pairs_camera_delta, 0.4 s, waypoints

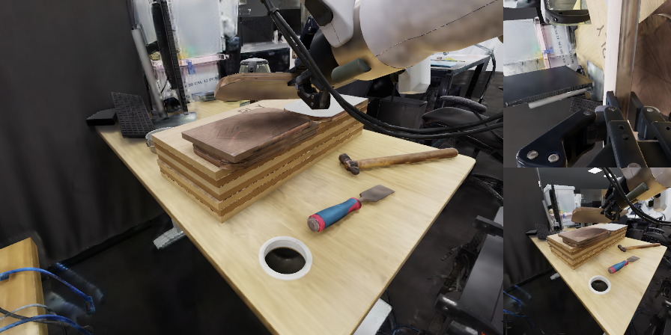R 77 -159 427, -27 -11 96, 7 99 13, 15. Camera 357, -4 -86 -50

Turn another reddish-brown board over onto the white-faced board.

position x=-19 y=-78 z=-1 rotation rx=-13.8 ry=+11.6 rz=+8.1 grip=-15
